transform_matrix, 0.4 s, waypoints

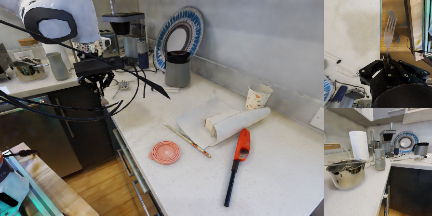R 394 -80 105, 9 15 -98, -88 47 -1, 10. Camera 71 -605 410, 68 47 -56, 56 -83 -2
matrix: -0.465 -0.881 0.092 0.394 -0.867 0.474 0.152 -0.080 -0.178 -0.009 -0.984 0.105; gripper: 0.010

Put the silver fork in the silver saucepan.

matrix: -0.343 -0.937 0.061 0.379 -0.922 0.348 0.168 0.089 -0.178 0.001 -0.984 0.118; gripper: 0.000
